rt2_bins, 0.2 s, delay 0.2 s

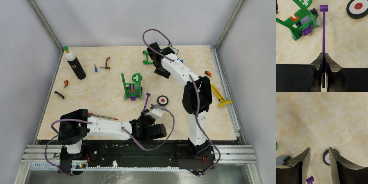R 416 -169 133, 41 -35 -84, -55 -83 7, 36. L 186 -41 103, 90 -12 -41, -30 -85 -42, 5. Camera -158 -46 946, 49 4 -87, 1 -100 -4

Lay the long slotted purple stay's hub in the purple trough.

0 128 128 128 128 128 128 149 128 139 123 104 126 142 255
